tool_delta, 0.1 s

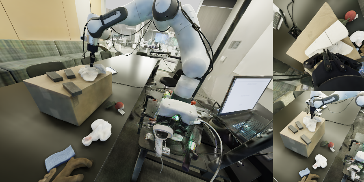R -347 263 737, -14 99 -7, 47 1 -88, 10. Camera 595, 8 53 85, 99 -15 0

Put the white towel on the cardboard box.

R505498505498498498527
